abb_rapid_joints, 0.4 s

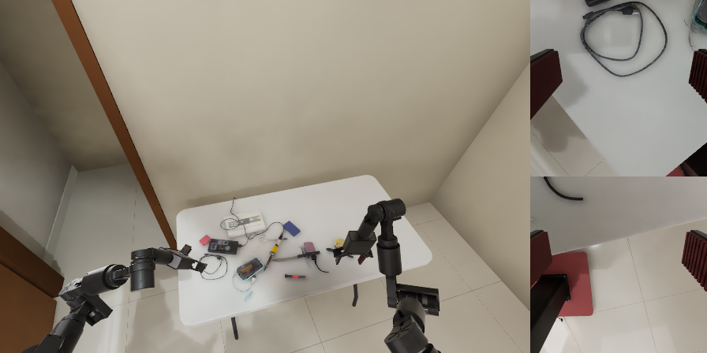R joints -69 61 126 -111 44 141 16, 454 -437 147, 3 1 -100, -3 -100 -1, 86. L joints 34 68 -55 -116 -46 106 -56, 463 190 182, 38 -21 -90, -47 -88 1, 84. Camera -57 -56 1200, 70 -4 -72, -4 -100 1
T_ROB_R: MoveAbsJ [-69.4,60.8,126.3,-110.5,43.6,141.3,15.9], vmax, fine, tool0;
T_ROB_R: g_MoveTo 85.6;
T_ROB_L: MoveAbsJ [33.6,68.3,-54.6,-115.6,-45.8,106.4,-55.5], vmax, fine, tool0;
T_ROB_L: g_MoveTo 83.9;

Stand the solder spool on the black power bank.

T_ROB_L: MoveAbsJ [44.4,69.3,-78.0,-114.0,-48.0,126.1,-53.1], vmax, fine, tool0;
T_ROB_L: g_MoveTo 85.3;
